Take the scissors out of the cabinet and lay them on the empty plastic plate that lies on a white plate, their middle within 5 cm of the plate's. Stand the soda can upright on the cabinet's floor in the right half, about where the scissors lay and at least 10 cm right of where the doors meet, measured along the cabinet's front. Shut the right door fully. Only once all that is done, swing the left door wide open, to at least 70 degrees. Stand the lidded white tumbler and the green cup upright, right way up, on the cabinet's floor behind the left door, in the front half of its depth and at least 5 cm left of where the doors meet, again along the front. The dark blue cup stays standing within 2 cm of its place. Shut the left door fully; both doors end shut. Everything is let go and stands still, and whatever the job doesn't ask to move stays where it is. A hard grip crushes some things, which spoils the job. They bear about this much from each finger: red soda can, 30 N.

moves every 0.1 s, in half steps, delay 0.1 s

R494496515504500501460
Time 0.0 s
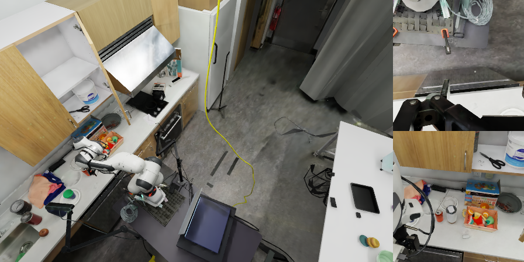C554 R328848403510598481445489417088e432792377

R489492533508500503460
R475482567515498506460
R464474600523496510460
R451460636528496514472
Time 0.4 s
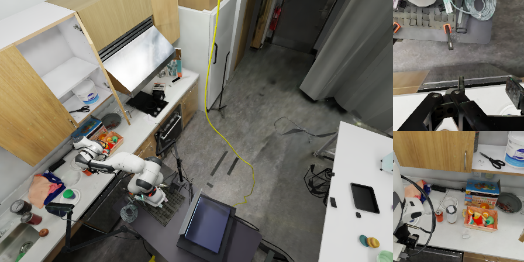C554 R326847407508599485445491417051e432792377

R439452661532494517480
R432446678533494519492
R429444683533494519500
R429444683533494523500
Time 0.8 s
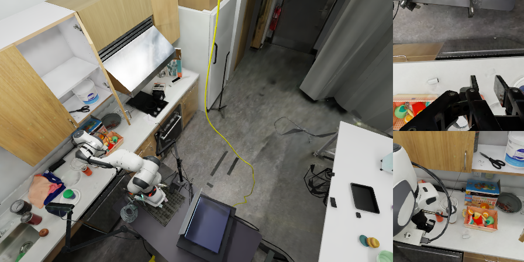C554 R318842428497600501447499415027e428790378

R429444683531494525500
R431444684530494527500
R433444684528494529500
R433442684528494531500
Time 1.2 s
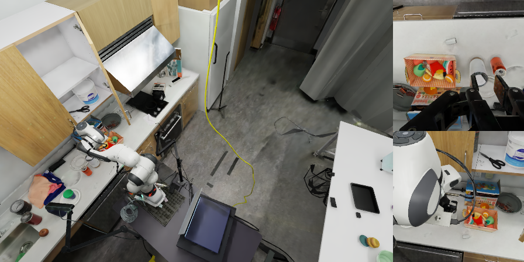C554 R308835454482597516448505415027e422787382

R431442684525492532500
R431444684523492534500
R429444683521492534500
R422450680517492535500
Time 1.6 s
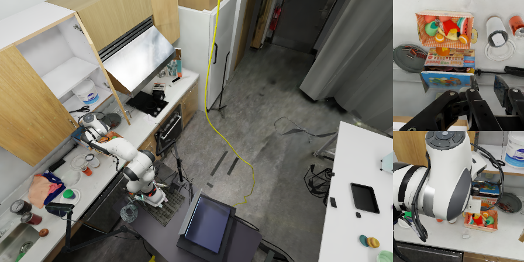C554 R299828480464589528450506414027e416784389

R412454677513490536500
R400462673511488536500
R389470671509486534500
R377480665508486530500
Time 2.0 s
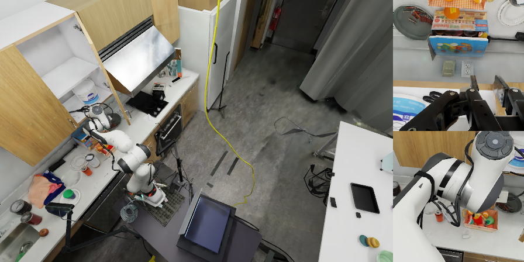C554 R289822506446578532452503412027e405783399

R372486662508486526500
R376490645509488520500
R383494628510488516500
R406492595508492511500
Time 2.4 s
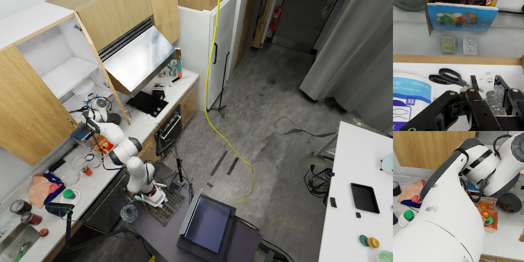C554 R274823527435570529458499409027e388784413

R428488570507494509500
R457484544505496507500
R478478527503496505500
R492478515
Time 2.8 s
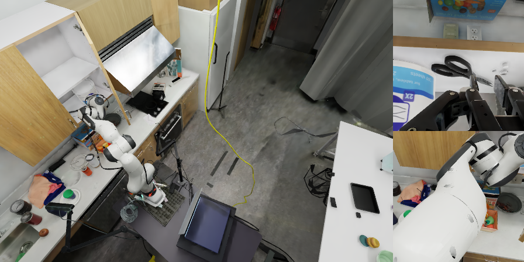C554 R264825536432567530460500408027e377788420

R496478510
R499482508
R497486506
R499490506
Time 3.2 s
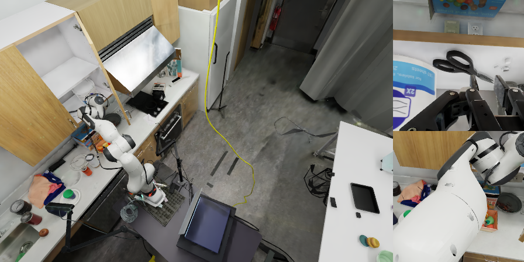C554 R263823537431566530460500408027e376789421

R497494506
R497498506
R495502503
R498502502
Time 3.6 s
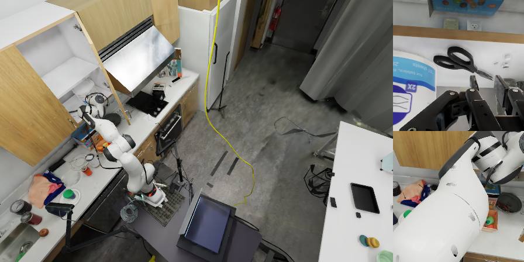C554 R263822538430566529461500408027e376789421

hold
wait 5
R487504504
R472510510
R448518520
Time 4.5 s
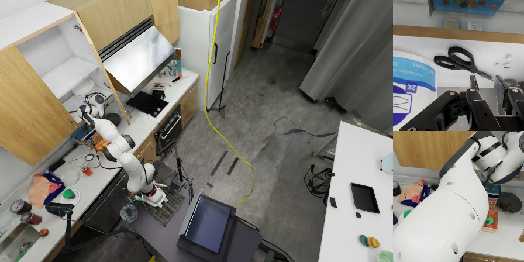C554 R263822538430566529461500408027e375790422

R426528531
R411534537
R404536544
R419538540
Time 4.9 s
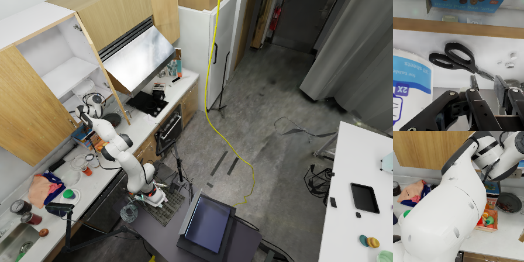C554 R255826541430566529462501407027e369793426

R436538535
R462538522
R482534513
R495530507
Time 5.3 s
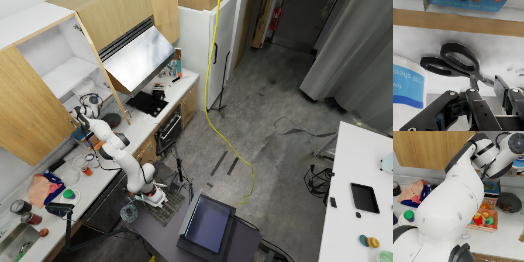C554 R246833545431567529463501407027e361799431

R499526504
R502522500
R502522498
R503518496
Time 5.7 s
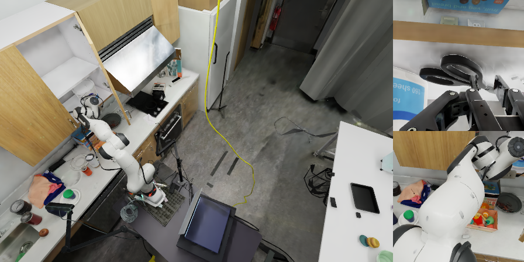C554 R246836545431566528462500408027e360800432

R503512496
R503508496
R503504496
R503504496
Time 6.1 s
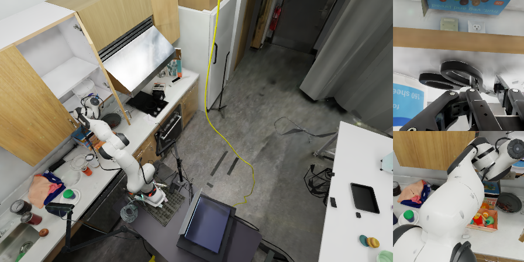C554 R246838545431566529462500408027e360800432

R503504496
R505502495
R505500495
R507500493
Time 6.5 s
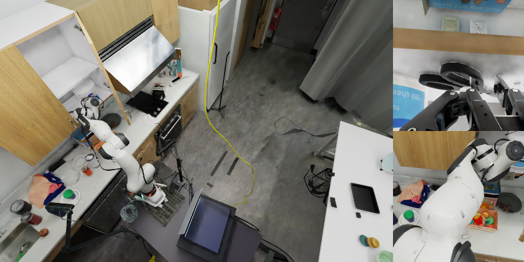C554 R245838546430565530461500408027e360800432

R507500493
R505500495
R505500495
hold
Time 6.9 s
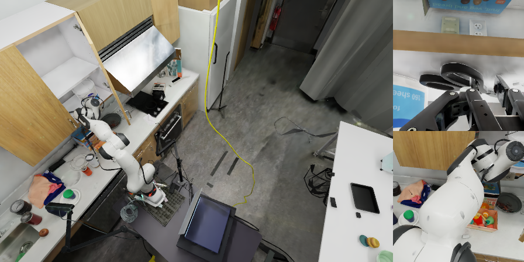C554 R246838545430565530461500408027e361800431

hold
hold
hold
hold
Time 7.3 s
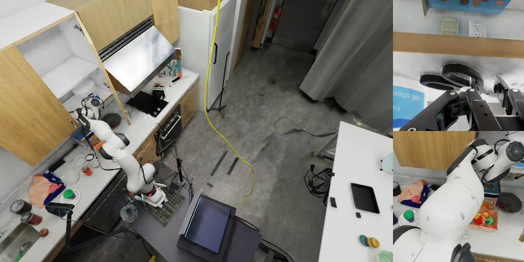C554 R246838545430566529461500408027e361799431

R498500500500500500492
R498500500500500500492
R498500500500500500485
R498500500500500500492
R498498500500500500486
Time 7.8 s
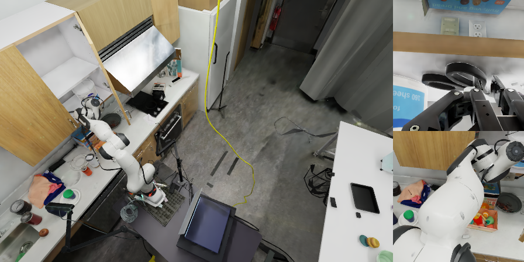C554 R246838545430565529461500408016e361799431

R498498500500500500493
R498498502500500500488
R500498502500500500492
R500498502500500500492
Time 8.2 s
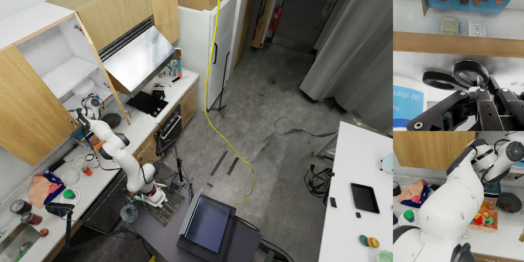C554 R246838545430565529461500408008e361799431

R500496502500500500492
R502488500
R506480499
R513462494
R522446491
R526444490
R528450492
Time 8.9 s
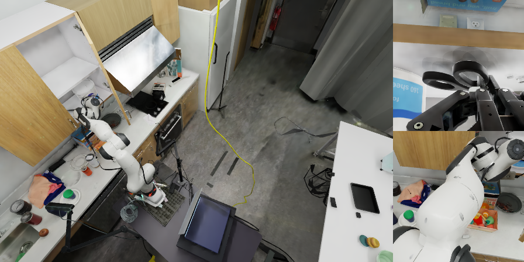C554 R247834544429565529462500407008e362798430

R523470495
R518488499
R514500502499504496492
R512504504499504494492
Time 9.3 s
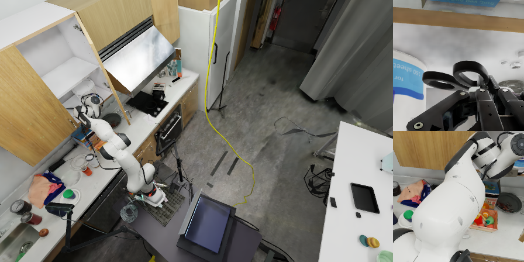C554 R248829542428564528463500407008e364797429

R512502504499504496492
R512500504499504496492
R510498504
R506498501
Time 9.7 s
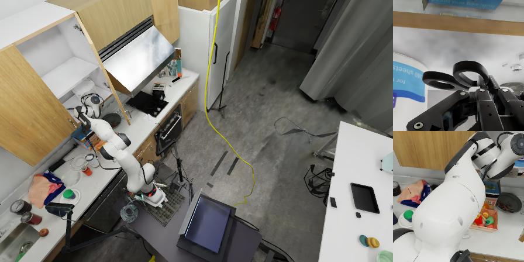C554 R249829543430565528462500407008e364797429

R502496500
R500498498
hold
hold
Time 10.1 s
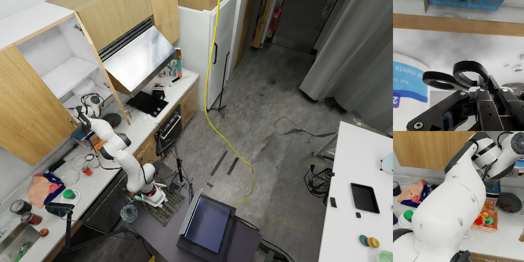C554 R250829543430566529462500408008e365796429

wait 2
R513500492500504500492
R529498482500506498492
R562496463500512498492
R589492447500516498492
R623492424500522498492
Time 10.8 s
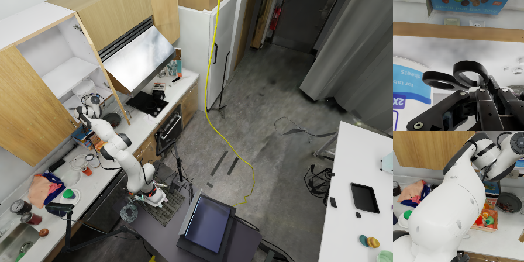C554 R254829542433567531458500409008e368794426

R648492404498524500492
R665492390498526500492
R670494383496524501492
R659504377496522499492
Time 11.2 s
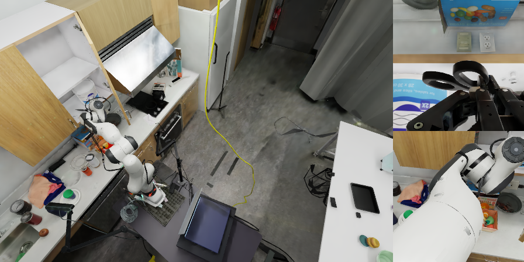C554 R274827533440569540446502416008e385785414

R643514372496520499492
R598538376494514497492
R559556380495508495492
R507586388493500491492
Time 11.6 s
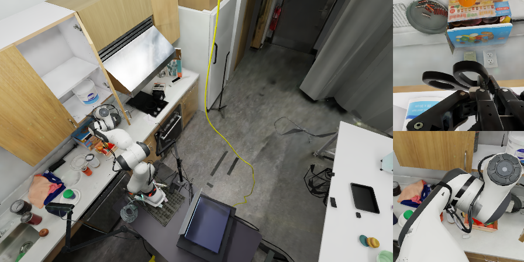C554 R294830515446573542438499421008e406782401

R467606398492494487492
R440618406492490485492
R424622415493488483492
R411622423494490485492
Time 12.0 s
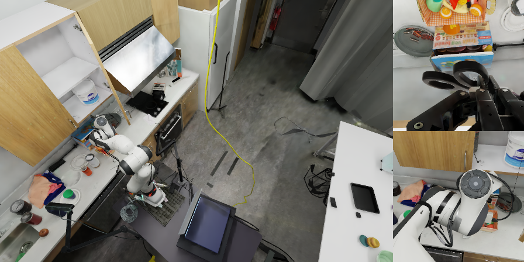C554 R292847497451580535441499419008e409783396

R400624428494490487492
R387624434494494489492
R378624437493498491492
R367620443495504493492
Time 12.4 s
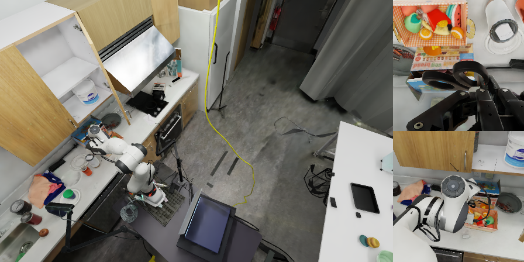C554 R281866482457586528445499417008e401782399

R358616448496508497492
R345610456498514502492
R336608460497518504492
R327604469499524508492
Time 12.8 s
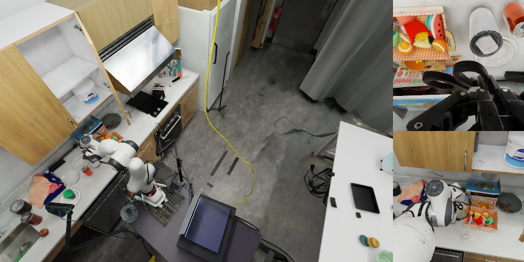C554 R266884471462588529441501419008e386784405

R318602472498528510492
R310600475500532512492
R307600478502534514492
R307602480504536513492
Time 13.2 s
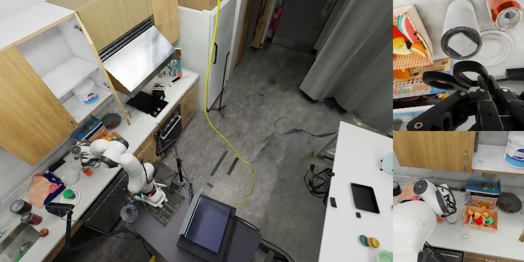C554 R245898464464587534429499429008e367791412

R308604482504536513492
R313612493508540513492
R317620506512542516492
R333630531515546519492
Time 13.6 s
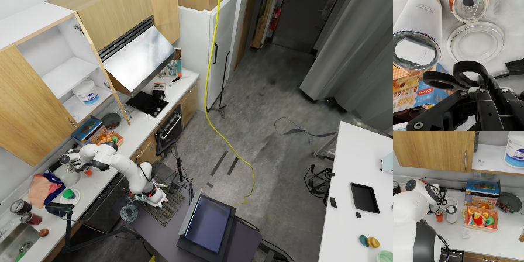C554 R223912459467584542416495445008e345805413

R349638547517546521492
R374628557519540521492
R395614561519534521492
R420586548516524517492
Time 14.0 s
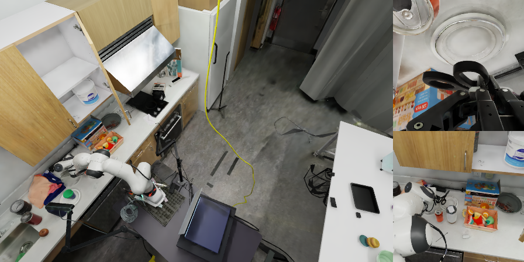C554 R207930464473579555406491467008e328826409

R436560537512518514492
R453534519509508509492
R466516509505504505492
R475510502
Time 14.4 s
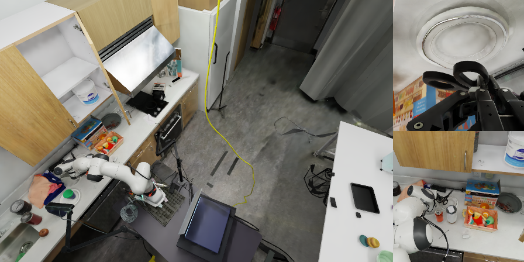C554 R200939470474574562404487475008e322840409

R482508499
R484512498
R486518496
R488520496
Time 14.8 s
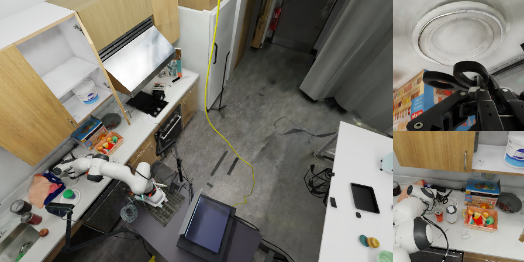C554 R199938470474573563404487475008e321842409

R492516497
R494510499
hold
hold
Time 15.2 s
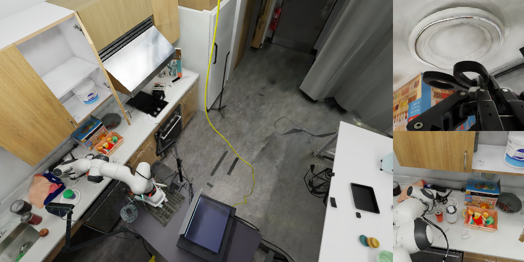C554 R198941470473573563404487475008e321845409

R502494500
R504496499
R504498499
R506498499
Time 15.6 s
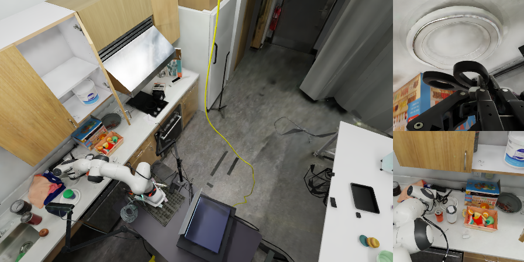C554 R197940470473573563404486475008e320845409

R506498499
R504498499
R504498499
R504498499
R504514499
R504530499
R504558499
R502584498
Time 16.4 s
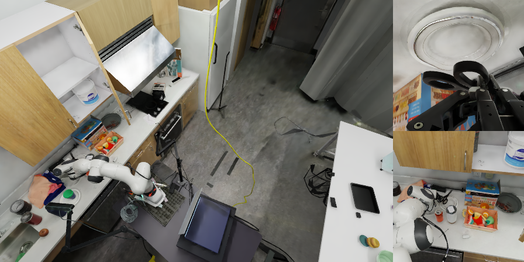C554 R198941470474573563404487475008e320846409

R498590500
R490586500
R482566501501500508492
R477550503500500510492
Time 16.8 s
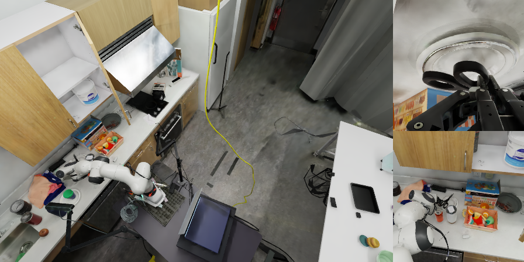C554 R201952469477574563404490476008e319851409

R477530503500500510492
R477516503498500510492
R480508501499500508492
R480506501499500508492
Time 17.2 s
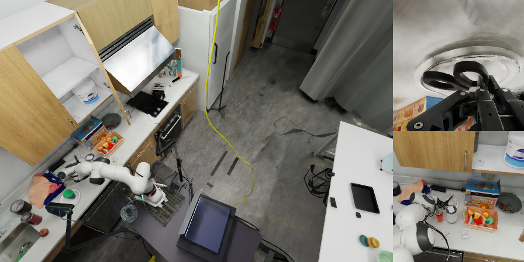C554 R200957470476574563404490476008e319855409

R482508501499500508492
R486510502499500508492
R487512504499500506492
R491510505
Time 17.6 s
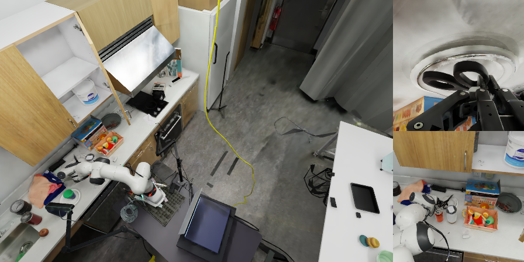C554 R199956469475574563404488476008e319856409

R493506505
R495502503
R497498504
R500496502
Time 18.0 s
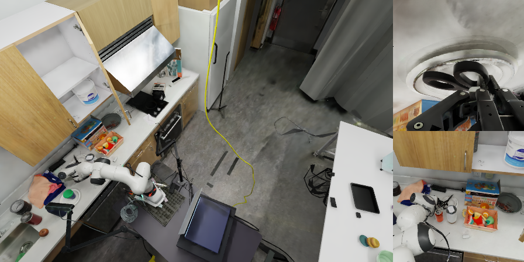C554 R198958470474573563404486476008e319858410

hold
hold
R503500496
R503500496
R503500496
R503500496
R503500496
R504500499
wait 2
R504498501
R504498501500500500516
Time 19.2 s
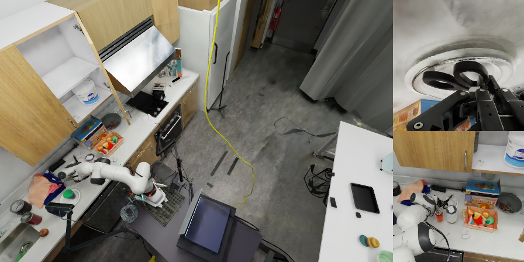C554 R197958470473573562404486476008e319859410

R504498501500500500516
R504480501500500500516
R504462501500500500506
R504420499
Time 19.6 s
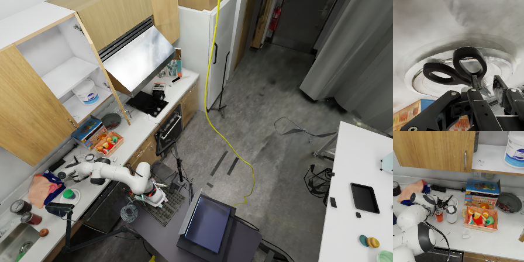C554 R197957470473573562404486476024e319858410

R508386499
R526356490499496494500
R544342478496492487500
R567352458502474472540
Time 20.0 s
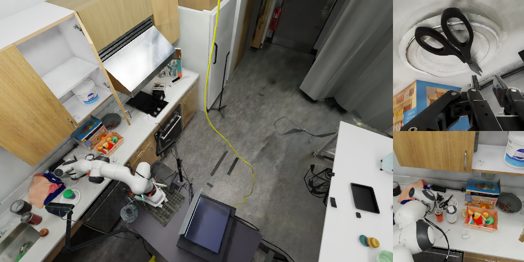C554 R195942471471573562405484475024e320848409

R586368440509458457540
R594402430521438443540
R596428426530426434540
R592450427537418429537
